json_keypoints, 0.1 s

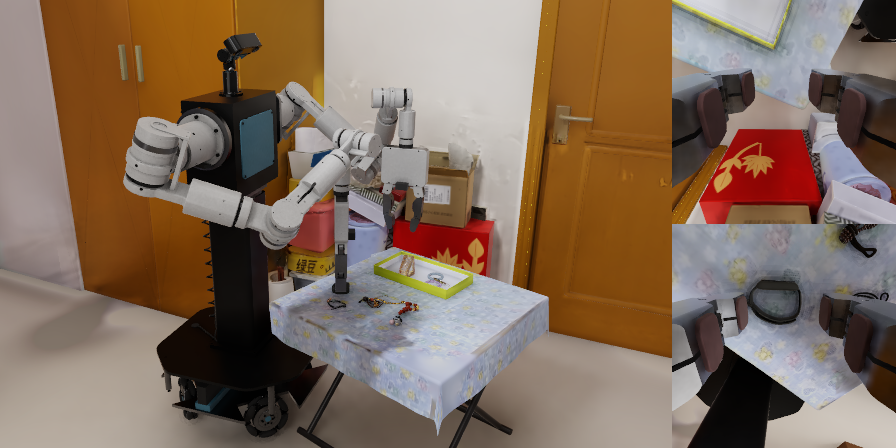R 352 -4 37, -1 0 -100, 32 -95 0, 91. L 457 340 111, 0 0 -100, -100 2 0, 71. Camera 946 -1676 873, -32 88 -34, 94 34 0
{"right": {"points": [352.8, -3.6, 157.2, 334.5, 48.5, 37.2, 369.7, -56.4, 37.2]}, "left": {"points": [457.6, 340.4, 230.9, 412.0, 341.0, 110.9, 503.0, 339.1, 110.8]}}

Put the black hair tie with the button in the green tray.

{"right": {"points": [358.9, -39.8, 173.6, 340.9, 7.0, 53.5, 378.0, -86.8, 53.8]}, "left": {"points": [459.4, 338.4, 232.1, 414.3, 338.9, 112.0, 505.0, 336.8, 112.1]}}
